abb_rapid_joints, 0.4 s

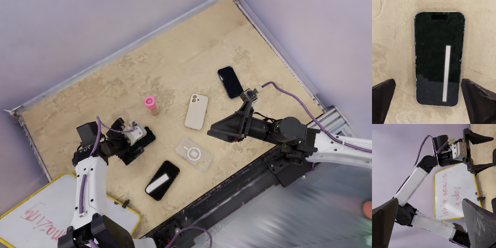R joints 43 47 20 28 1 90, 228 -61 265, 76 65 -1, -1 -1 -100, 90. L joints -6 111 74 -41 32 76, 378 200 45, 10 -55 -83, -99 -8 -7, 90. Camera 185 62 837, 17 -11 -98, -54 -84 0
T_ROB_R: MoveAbsJ [42.6,47.1,19.6,28.0,1.3,89.9], vmax, fine, tool0;
T_ROB_R: g_MoveTo 89.5;
T_ROB_L: MoveAbsJ [-6.4,110.5,73.9,-41.0,31.9,76.3], vmax, fine, tool0;
T_ROB_L: g_MoveTo 89.6;

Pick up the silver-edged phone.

T_ROB_R: g_MoveTo 89.9;
T_ROB_L: MoveAbsJ [-6.5,112.2,74.0,-41.8,34.3,76.9], vmax, fine, tool0;
T_ROB_L: g_MoveTo 90.2;
